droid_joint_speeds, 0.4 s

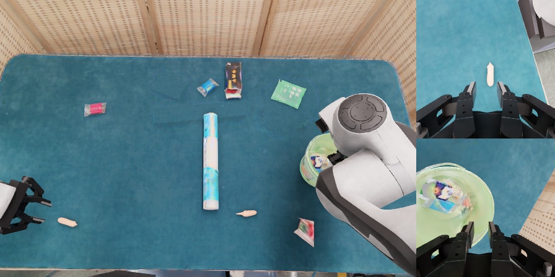R joints -11 -5 4 -150 -46 149 -47, 453 -341 164, 16 -39 -91, 54 -73 41, 22. L joints 24 -18 24 -166 -3 136 102, 217 430 118, -5 -28 -96, -99 15 0, 32. Camera 169 8 872, 36 3 -93, 12 -99 1

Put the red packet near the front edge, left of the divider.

[0.00, 0.00, 0.00, 0.00, 0.00, 0.00, 0.00, 0.74, 0.00, 0.00, 0.00, 0.00, 0.00, 0.00, 0.00, 0.63]
